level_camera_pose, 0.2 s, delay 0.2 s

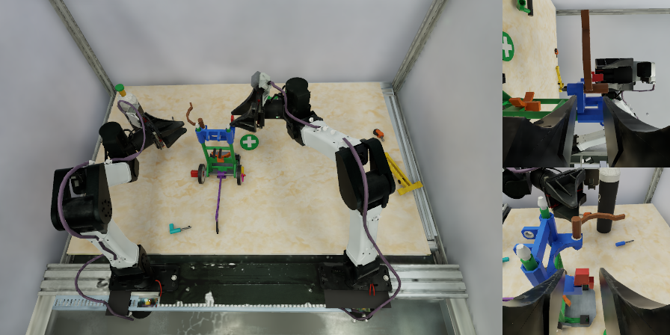R -77 706 571, -100 0 6, 6 2 100, 37. L -243 738 565, 76 0 64, 1 -100 -1, 29. Camera 946, -3 87 49, 100 4 0
R481677393400500506506502600037 L439684391576500564501400499029

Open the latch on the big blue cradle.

R481676393400500506506502600011
